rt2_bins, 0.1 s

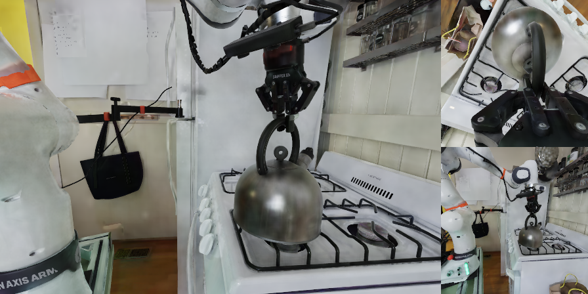R 461 -69 269, 20 6 -98, -26 96 0, 17. Camera 159 -394 290, 41 90 -17, 91 -41 3

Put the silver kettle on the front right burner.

0 128 128 128 128 128 128 255
